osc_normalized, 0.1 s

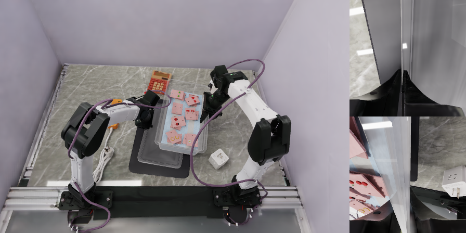R 289 -165 166, 6 32 -95, -16 -93 -33, 7. L 336 85 24, 40 -6 -92, -19 -98 -2, 3. Camera -185 21 933, 53 -7 -84, -4 -100 7

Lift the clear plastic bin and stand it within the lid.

[0.000, 0.000, 0.000, 0.000, 0.000, 0.000, 1.00, -0.001, 0.002, 0.033, 0.006, -0.003, -0.002, 0.61]
